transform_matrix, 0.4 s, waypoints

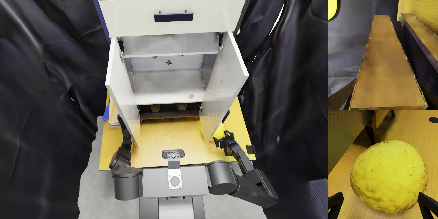R 354 -379 154, 79 28 -55, 34 -94 0, 99. L 562 346 97, 98 19 -4, -4 1 -100, 67. Camera -107 35 1449, 48 -1 -88, -5 -100 -2
right matrix: 0.518 0.336 0.787 0.354 0.184 -0.942 0.281 -0.379 0.835 -0.001 -0.550 0.154; gripper: 0.099
left matrix: 0.189 -0.040 0.981 0.562 -0.982 0.006 0.189 0.346 -0.014 -0.999 -0.038 0.097; gripper: 0.067

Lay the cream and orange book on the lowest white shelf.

right matrix: 0.520 0.337 0.785 0.354 0.185 -0.942 0.281 -0.379 0.834 -0.001 -0.552 0.154; gripper: 0.100
left matrix: 0.204 -0.043 0.978 0.561 -0.979 -0.001 0.204 0.352 -0.008 -0.999 -0.042 0.095; gripper: 0.068
